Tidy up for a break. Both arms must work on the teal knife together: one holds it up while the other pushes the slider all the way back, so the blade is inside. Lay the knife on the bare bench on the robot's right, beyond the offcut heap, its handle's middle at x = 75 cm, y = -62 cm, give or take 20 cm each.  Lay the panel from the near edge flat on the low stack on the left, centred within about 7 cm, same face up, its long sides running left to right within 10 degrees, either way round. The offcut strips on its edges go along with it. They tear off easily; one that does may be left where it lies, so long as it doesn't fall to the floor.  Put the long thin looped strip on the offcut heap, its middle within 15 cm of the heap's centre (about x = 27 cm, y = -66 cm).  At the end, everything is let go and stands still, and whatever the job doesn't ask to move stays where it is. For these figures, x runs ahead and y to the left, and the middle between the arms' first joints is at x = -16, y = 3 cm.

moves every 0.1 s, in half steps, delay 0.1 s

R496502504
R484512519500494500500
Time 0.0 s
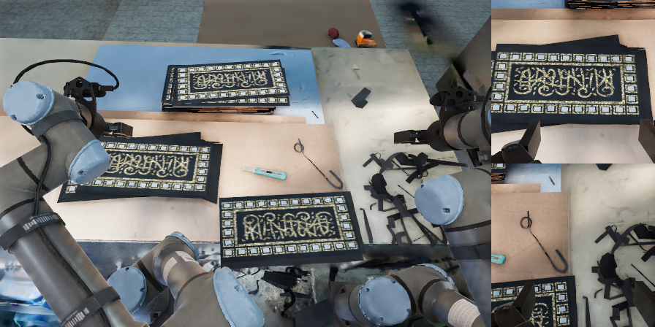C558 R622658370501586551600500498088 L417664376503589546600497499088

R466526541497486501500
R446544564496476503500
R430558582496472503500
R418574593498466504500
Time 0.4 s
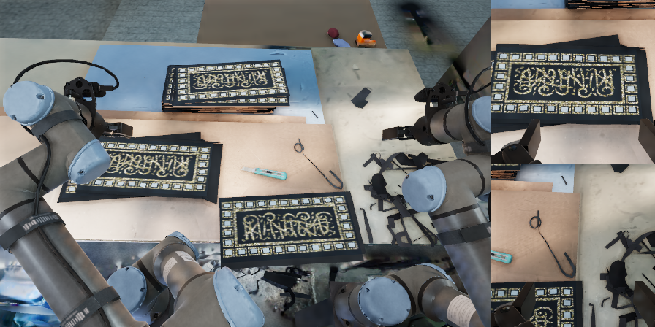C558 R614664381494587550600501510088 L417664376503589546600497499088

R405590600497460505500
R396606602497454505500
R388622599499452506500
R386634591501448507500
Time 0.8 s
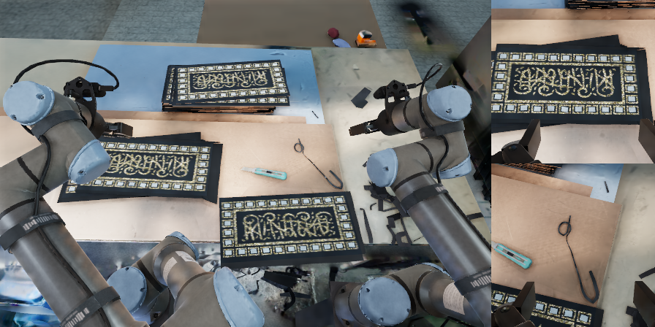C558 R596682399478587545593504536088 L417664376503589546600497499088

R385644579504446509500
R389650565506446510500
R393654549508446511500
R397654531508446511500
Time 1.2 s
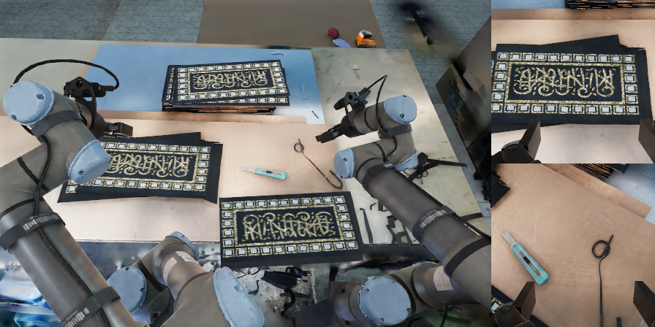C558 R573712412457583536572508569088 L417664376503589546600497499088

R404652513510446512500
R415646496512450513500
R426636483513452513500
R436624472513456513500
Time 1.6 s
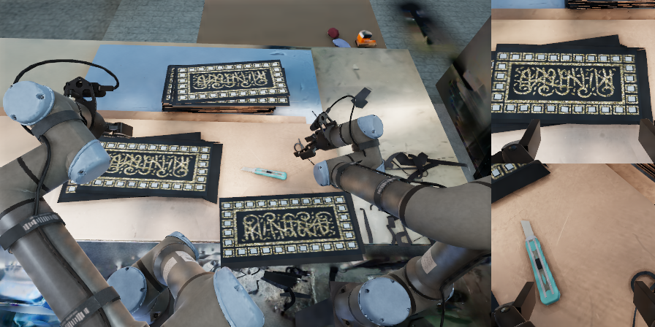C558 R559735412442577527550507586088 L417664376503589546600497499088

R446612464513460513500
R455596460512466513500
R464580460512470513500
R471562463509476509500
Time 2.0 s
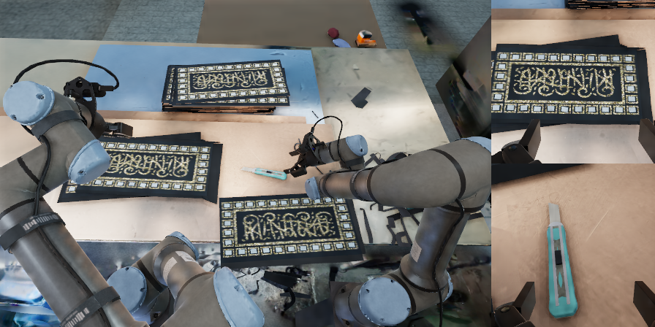C558 R551753406431570518528503596088 L417664376503589546600497499088

R481546471507482508500
R489526481504490504500
R496512491
R499504497
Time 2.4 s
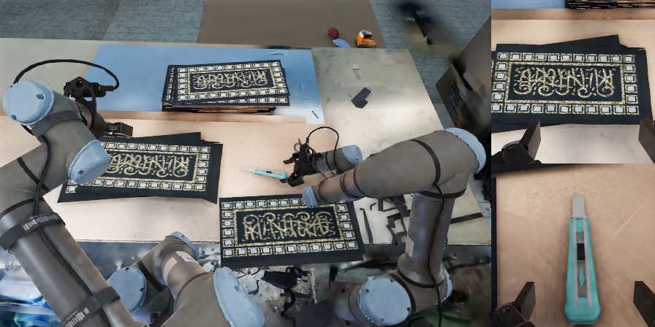C558 R548759402427567515520500598088 L417664376503589546600497499088

R501502498
hold
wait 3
R500502500500500500468 L500500500500500500460
R500504500500500500468 L500500500500500500460
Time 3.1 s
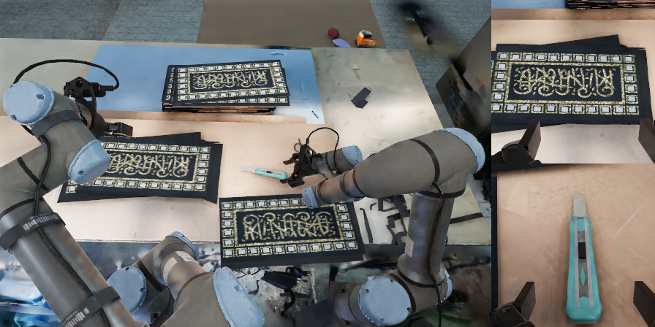C558 R548759402427567515520500598087 L417664376503589546600497499086

R500504500500500500469 L500500500500500500460
R500504500500500500484 L500500500500500500460
R500504500 L500500500500500500460
R500504500 L500500500500500500460
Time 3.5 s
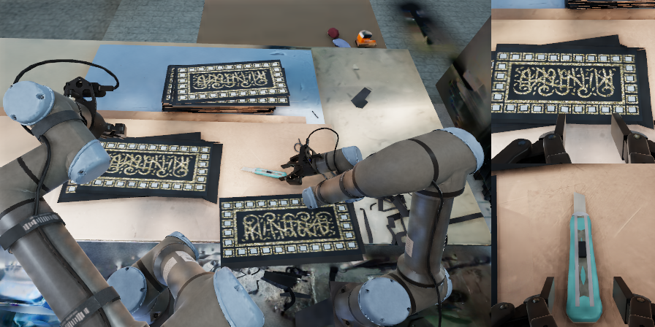C558 R548760402427567515520500598056 L417664376503589546600497499029

R500504500 L500500500500500500471
R500506500 L500500500500500500487
R500506500
R502504501
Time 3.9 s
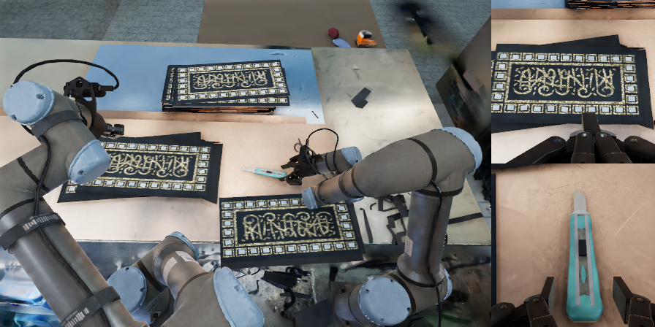C558 R548761402427567515520500598055 L417664376503589546600497499000

R502504501
R502504501
R500504500
R500504500
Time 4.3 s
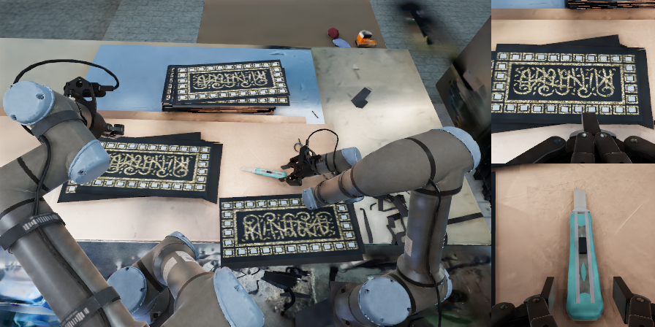C558 R548762402427567515520500598055 L417664376503589546600497499000

R500504500
R500506500
R500506500
R500504500
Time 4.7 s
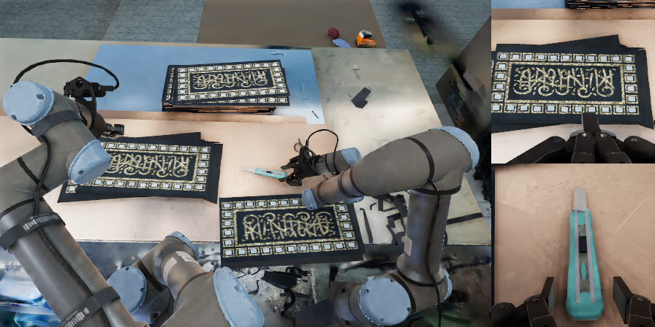C558 R548763402427567515520500598055 L417664376503589546600497499000

R499504502
R501504503
R501504503
R501502503
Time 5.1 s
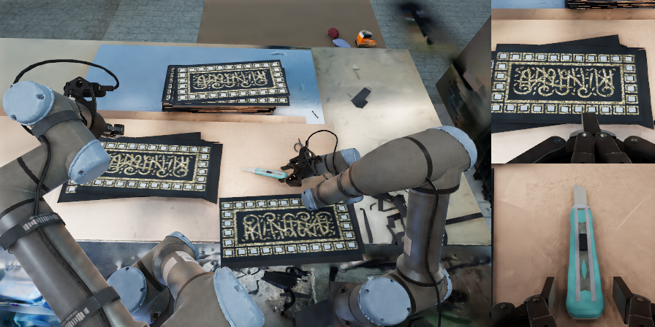C558 R549763402427567515520500598055 L417664376503589546600497499000

R500504500
hold
R500504500
R500504500
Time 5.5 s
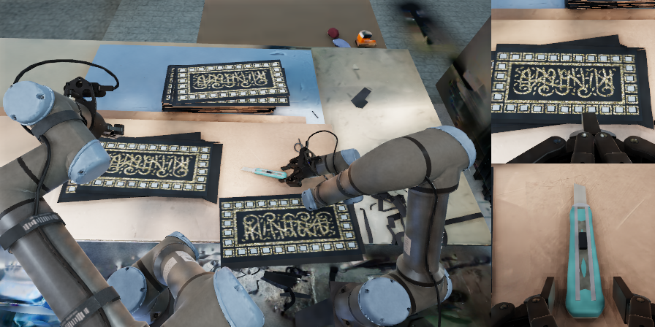C558 R549764402427567515520500598055 L417664376503589546600497499000

R500504500
R499504502
R499506502
R501504503
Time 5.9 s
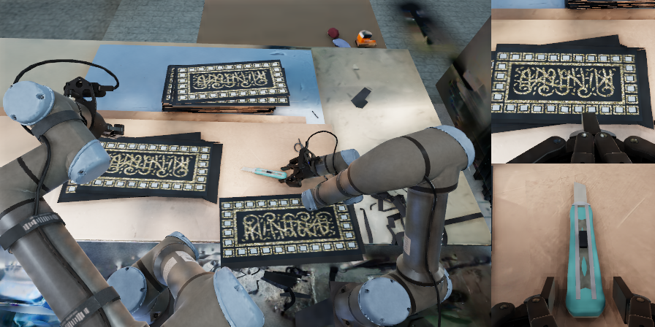C558 R549765402427567515520500598055 L417664376503589546600497499000

R502504501
R501504503
hold
R500504500
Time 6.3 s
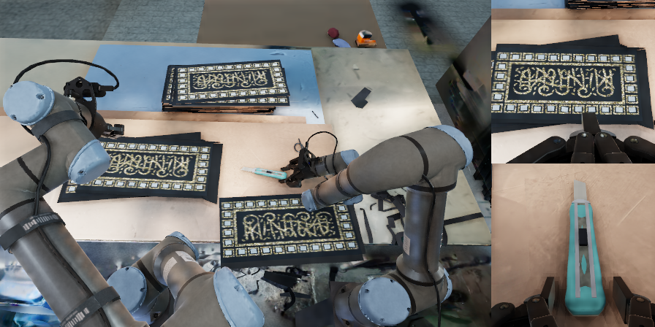C558 R549765402427567515520500598055 L417664376503589546600497499000

R500500500
hold
R500498500
hold
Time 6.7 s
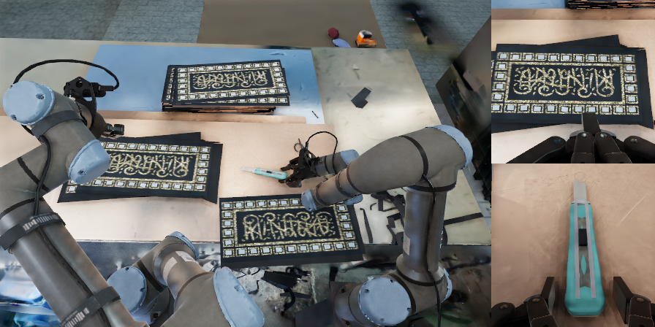C558 R549765402427567515520500598055 L417664376503589546600497499000

hold
hold
hold
R500498500500500500460
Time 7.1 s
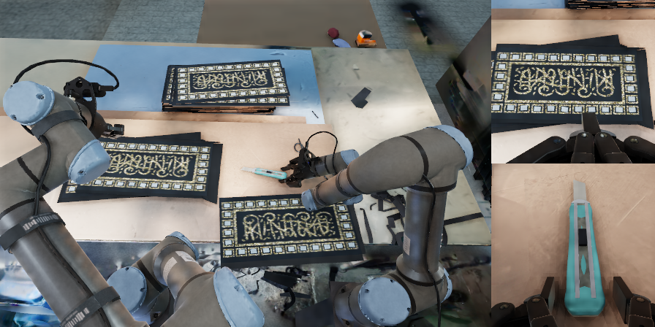C558 R549765402427567515520500598055 L417664376503589546600497499000

R500496500500500500460
R500496500500500500460
R500498500500500500462
R500500500500500500469
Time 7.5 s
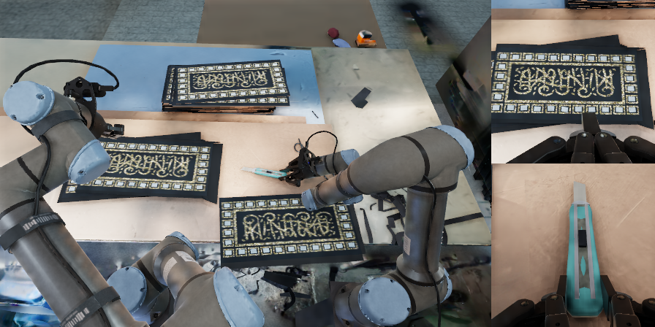C558 R549765402427567515520500598032 L417664376503589546600497499000

R500500500500500500469
R500474500500500500469
R500448500
R500416500
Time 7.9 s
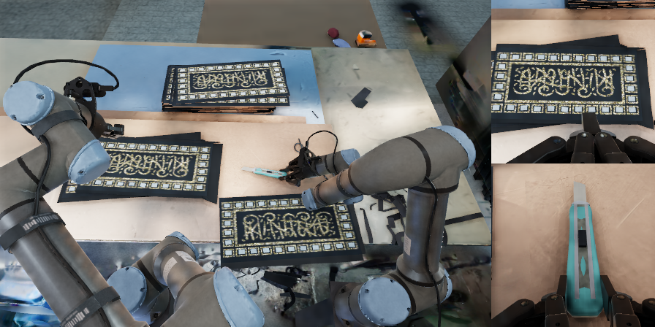C558 R549761402427567515520500598032 L417664376503589546600497499000

R500406500
R500398500
R500400500
R499412502
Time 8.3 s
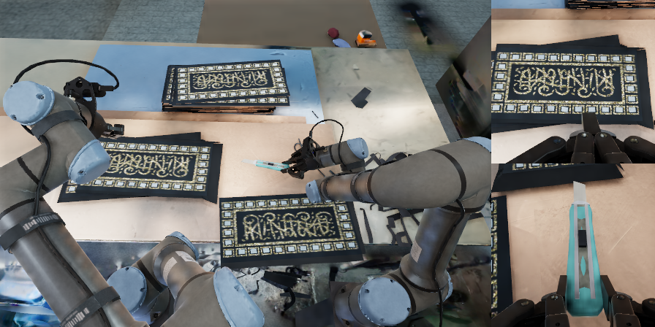C558 R549743401427567515520500598032 L417664376503589546600497499000

R499428502
R499460502
R499482502
hold
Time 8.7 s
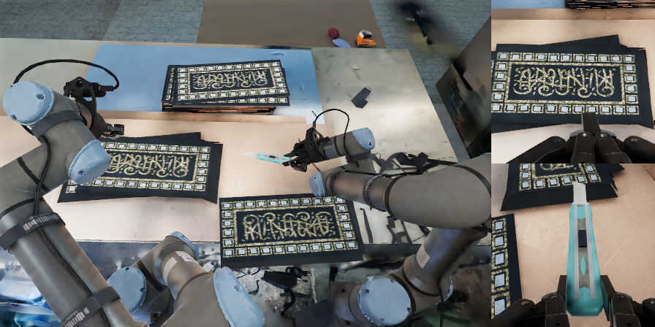C558 R549735401427567515520500598032 L417664376503589546600497499000

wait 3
L503502504
L510506516497502496500
L523512534492504494500
L539520555487506491500
L557530573483508489500
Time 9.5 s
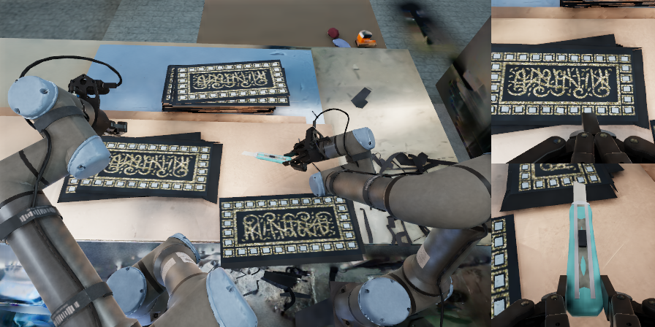C558 R549734402427567515520500598032 L420666381507590542600494497000

L579544588480508490500
L604556596478508491500
L633572602474510494500
L660586600472510497500
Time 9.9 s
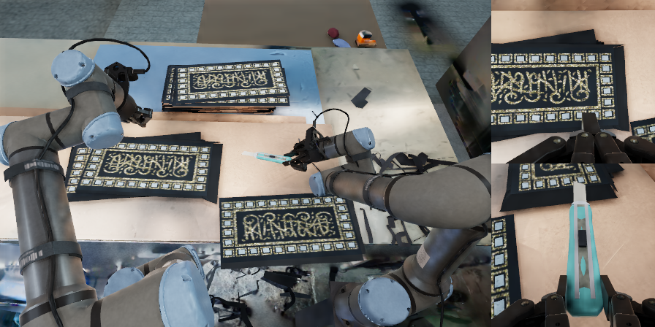C558 R549734402427567515520500598032 L438676398514595529599488493000

L688602594472512502500
L710614576475510505500
L725626554476512508500
L733632529479510512500
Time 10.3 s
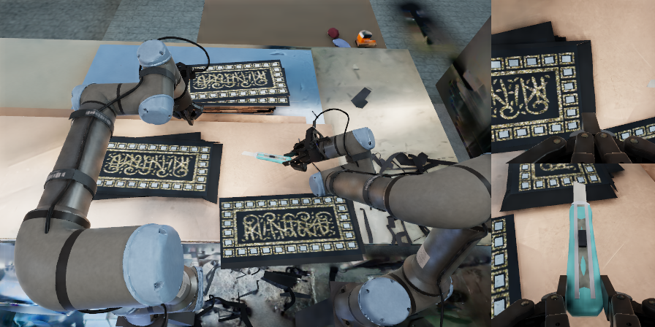C558 R549734402427567515520500598032 L474696412513598512599488488000

L730634505484510514500
L716630483488508516500
L693620467491508513500
L660602461492508512500
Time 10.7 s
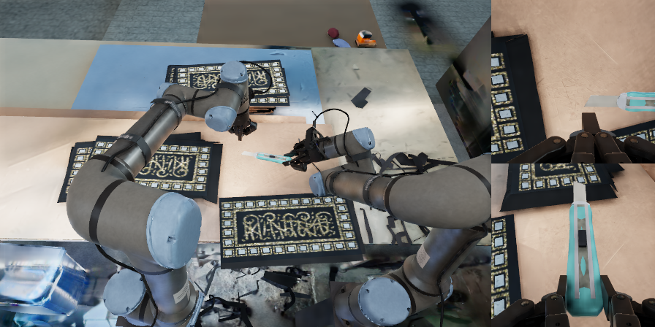C558 R549734402427567515520500598032 L514719411504600502598496483000

L619578463496506509500
L573548474496504507500
L531522487
L508506497
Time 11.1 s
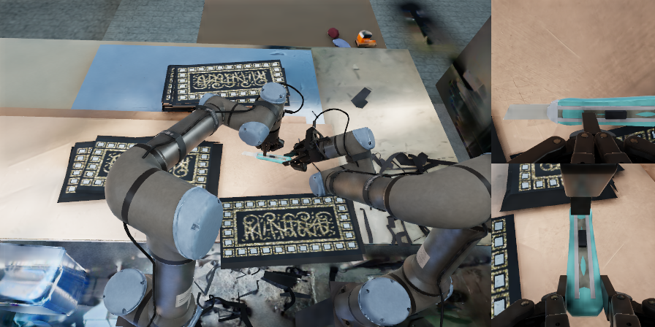C558 R549734402427567515520500598032 L530730405500600499598500480000

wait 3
L500504500
L499506502
L499504502
L500506500
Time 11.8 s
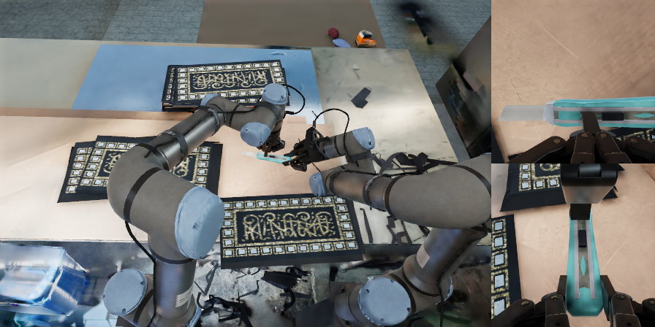C558 R549734402427567515520500598032 L530730405500600499598500480000

L500506500
L500506500
L499506502
L499506502
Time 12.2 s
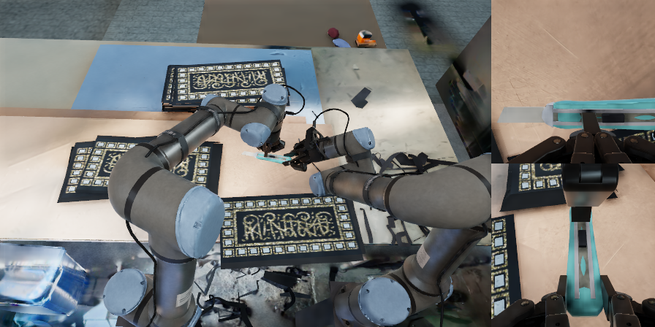C558 R549734402427567515520500598032 L530731406500600499598500480000

L500506500
L498506499
L498506499
L500506500503500499500
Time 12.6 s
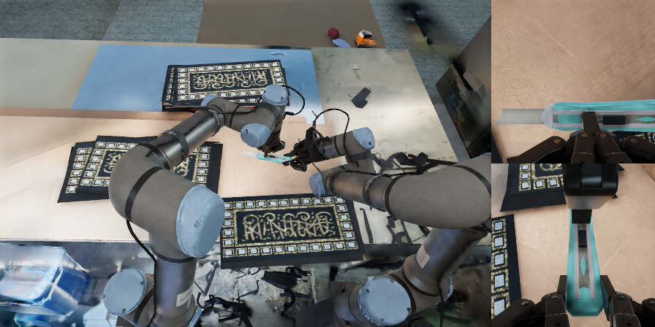C558 R549734402427567515520500598032 L530732406500600499598500480000

L499506502
L498506499
hold
L498502499
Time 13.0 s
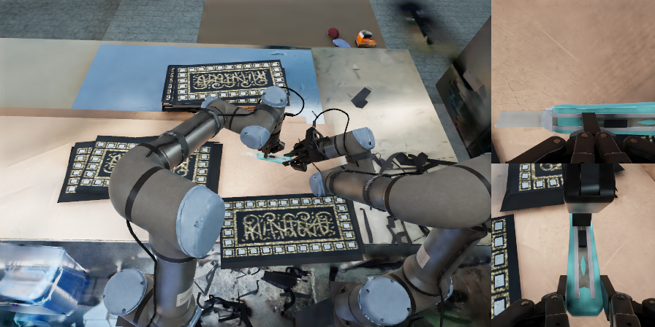C558 R549734402427567515520500598032 L530733406500600500598500480000

L500500500
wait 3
L510500498
L522500495
L530500493
L530502493
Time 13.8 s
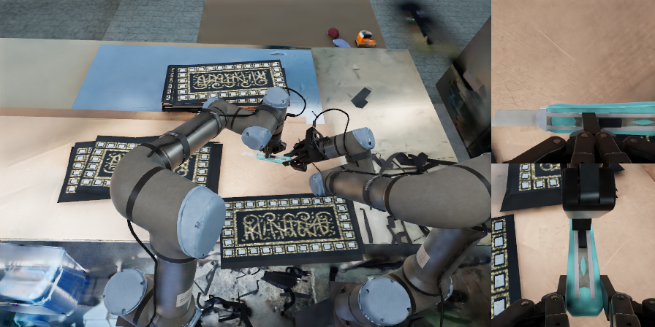C558 R549734402427567515520500598032 L533733405500600500598500480000

L521502495
L520502496
L518502495
L521502495
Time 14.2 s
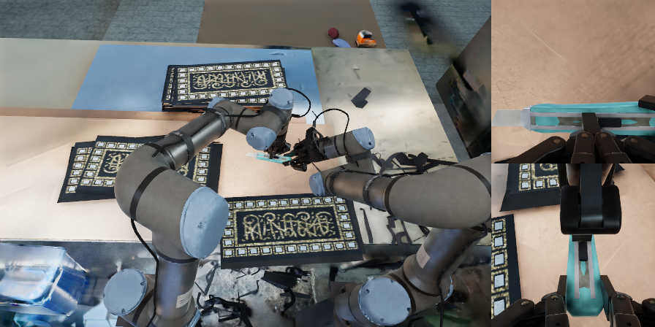C558 R549734402427567515520500598032 L537733405500600500598500480000

L518502495
L518502495
L518502495
L515502496
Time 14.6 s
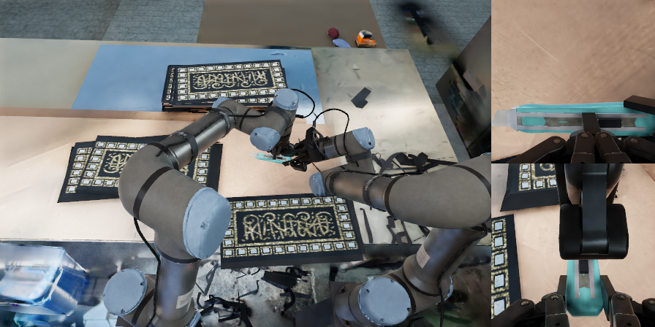C558 R549734402427567515520500598032 L540733404500600500598500480000

L513502496
L513502497
L513502497
L511504496
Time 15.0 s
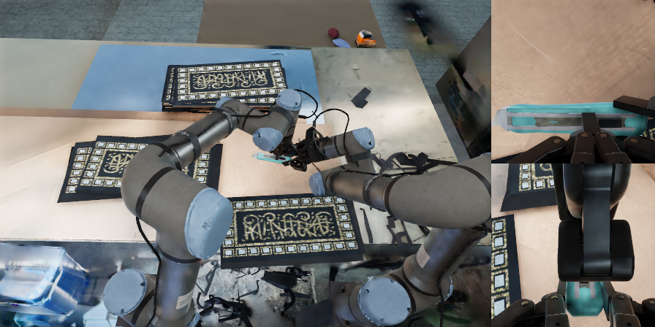C558 R549734402427567515520500598032 L542733404500600500598500480000

L511504496
L511504496
L509502496
L508502497
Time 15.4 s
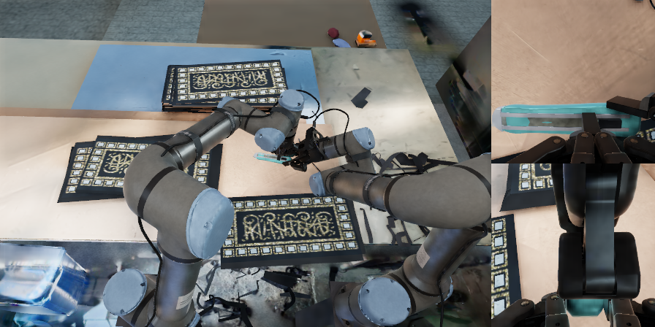C558 R549734402427567515520500598032 L543733403500600501598500480000

L506502496
L508502497
L508504497
L509504496
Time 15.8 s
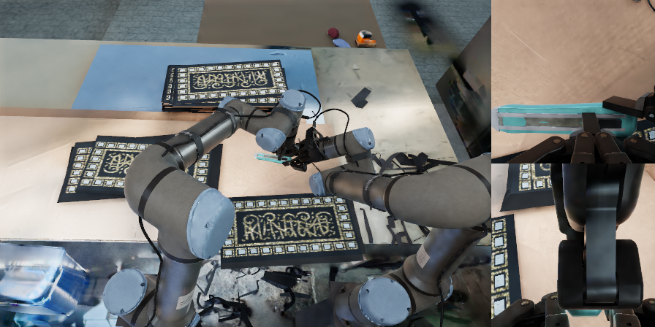C558 R549734402427567515520500598032 L544733403500600501598500480000

L508504497
L507504495
L508504497
L509504496
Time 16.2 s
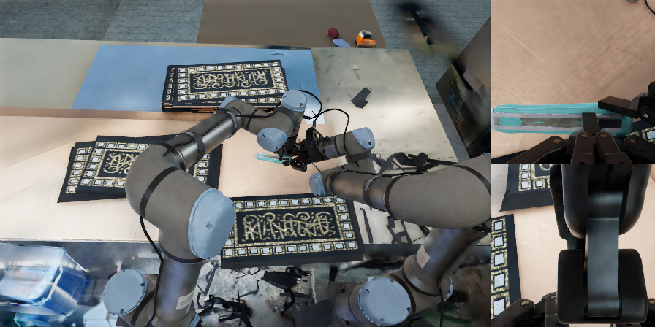C558 R549734402427567515520500598032 L545733403500600501598500480000

L509504496
L509504496
L507504495
L507502495
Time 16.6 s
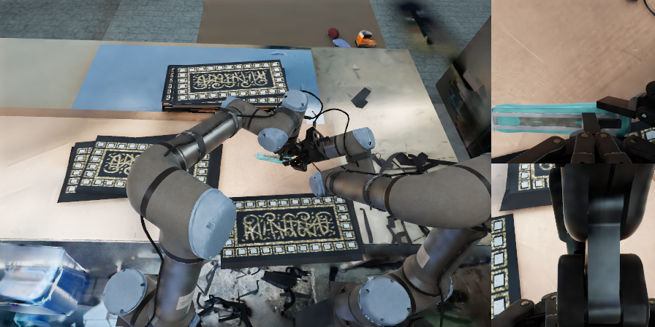C558 R549735402427567515520500598032 L546733403500600501598500480000

L507502495
L507502495
L507502495
L506504496
L506504496
L506502496
L481478497498496499500
L458452499496492500500
L426424497497478501500
L414414493500468500500
L405408489500460500500
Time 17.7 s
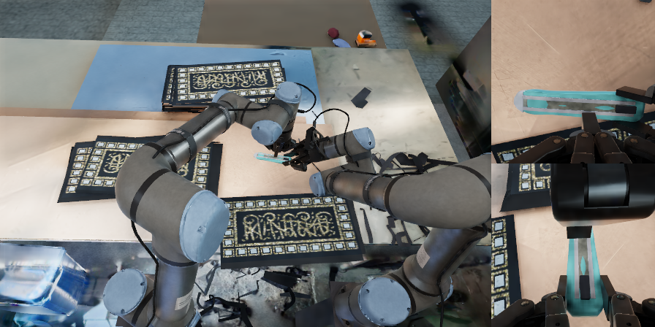C558 R549734402427567515520500598032 L535722402500600499600500491000

L405410489500460500500
L407410489498460499500
L407412489500460500500
L407412489498460499500
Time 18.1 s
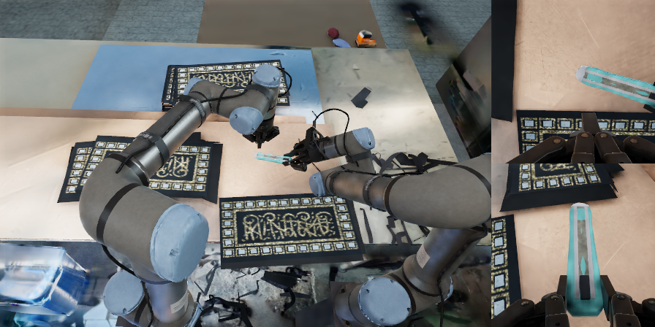C558 R549734402427567515520500598032 L518706401500600498599500517000

L408412488500460500500
L422426490500466500500
L439438492500474500500
L468468497500486500500
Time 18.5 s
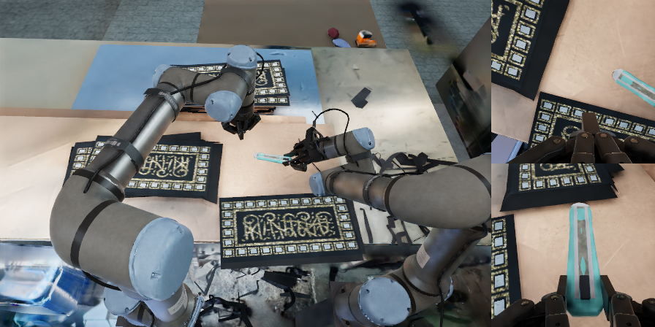C558 R549734402427567515520500598032 L504693399500600498593501538000

L487484498
hold
hold
hold
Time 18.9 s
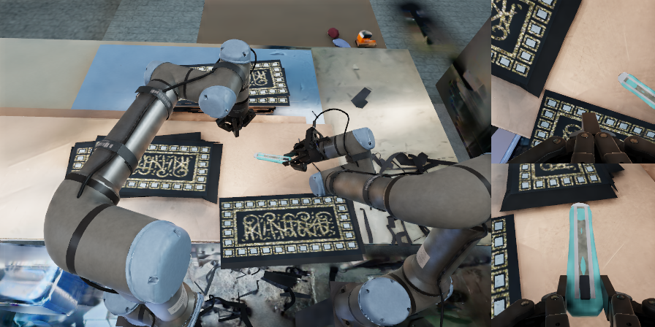C558 R549734402427567515520500598032 L502691399500600498592500540000

R506500514
R526502551500508500490
R557506606500520500490
R596512657499532502490
R639520697501540503490
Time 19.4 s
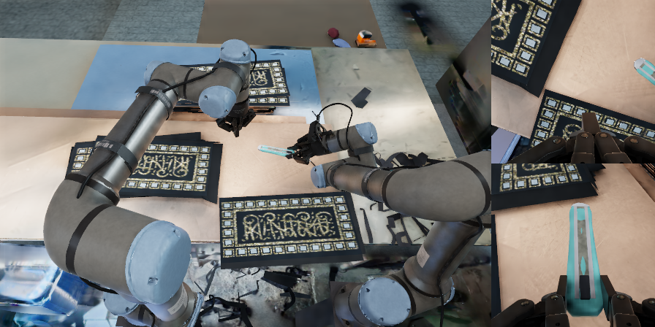C558 R557735418429566523530500595032 L502691399500600498592500540000

R686530720501546503490
R732540725501552503490
R664530642500534500490
R691538628499536502490
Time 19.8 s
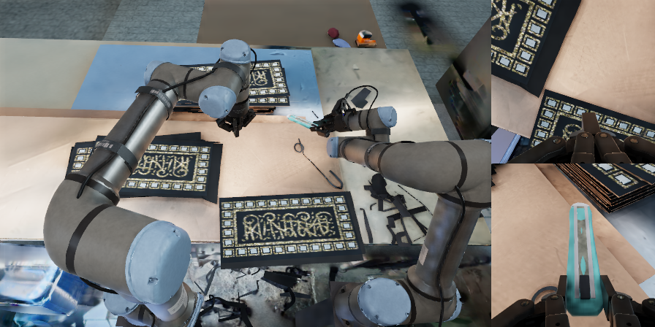C558 R593740456437565543556499583032 L502691399500600498592500540000

R735550628501542503490
R713542615501538503490
R719550585502536501490
R751556571502538501490
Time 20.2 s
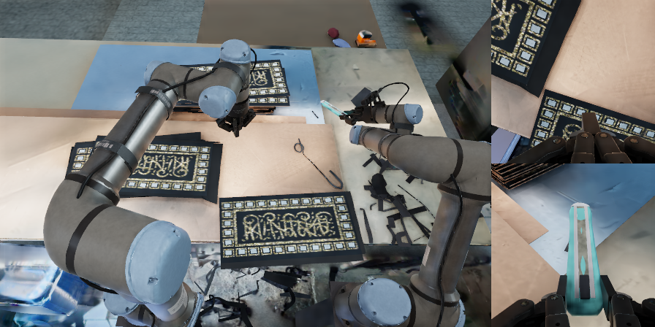C558 R625746473446564555571500570032 L502691399500600498592500540000

R725550560502534501490
R709550533499530502490
R713552517501530503490
R767562512501538503490
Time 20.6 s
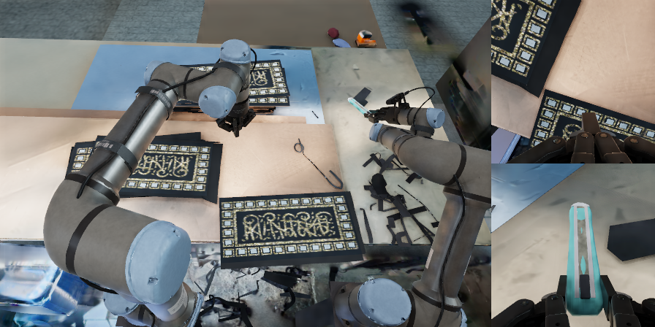C558 R671755484460563567586499552032 L502691399500600498592500540000

R699554494501530503490
R623536490499518502490
R555520494500508500490
R515508496
